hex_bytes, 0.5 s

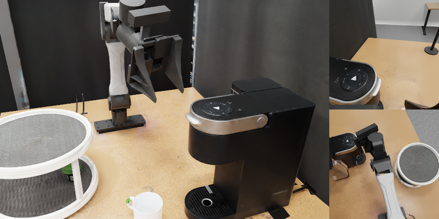R 9 265 605, 56 36 -75, -81 6 -58, 73. Camera 603, 1 45 89, 100 -1 0

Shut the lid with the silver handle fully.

7FF7FD8028147FE80C012
